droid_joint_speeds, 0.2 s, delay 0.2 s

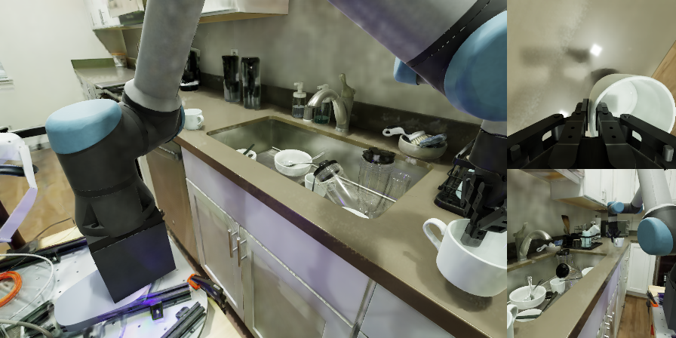R joints -242 -61 95 -125 -95 -1, 399 -504 81, -7 -5 -100, -86 -50 9, 8. Camera -31 -505 348, 55 68 -48, 77 -64 -1

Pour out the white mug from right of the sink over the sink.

[0.00, 0.08, 0.04, -0.13, 0.00, 0.00, 1.00]
